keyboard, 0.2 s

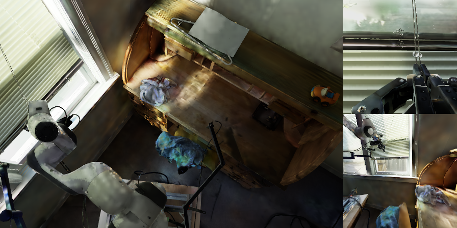R -615 980 322, -59 70 41, -56 0 -83, 4. Camera 1666, 0 95 32, 100 0 0

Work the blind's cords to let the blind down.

> d9 r45 w13 i1 j2 x4
